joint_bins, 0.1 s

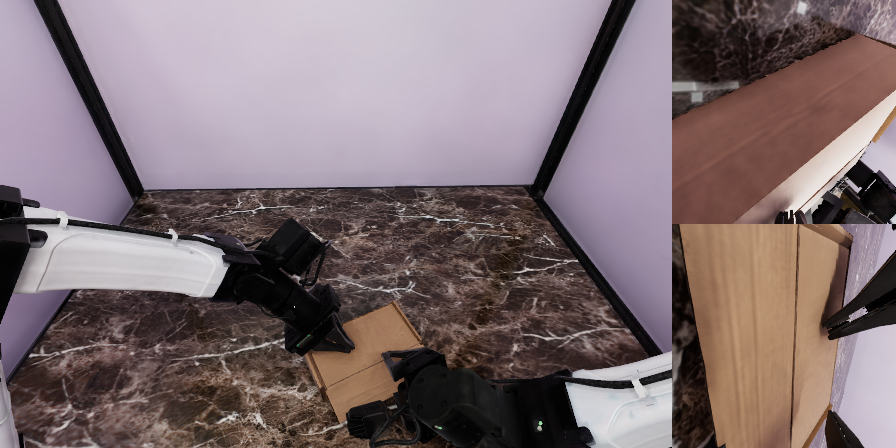R joints 82 89 31 14 37 -56, 170 -81 61, 70 44 -56, 51 23 83, 50. L joints -51 112 71 -18 32 -76, 214 -10 63, -15 -68 -72, 32 -72 61, 0. Camera -87 1 580, 76 0 -65, 0 -100 -1

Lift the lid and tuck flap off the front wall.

131 128 124 137 133 125 114 128 128 128 128 128 128 0
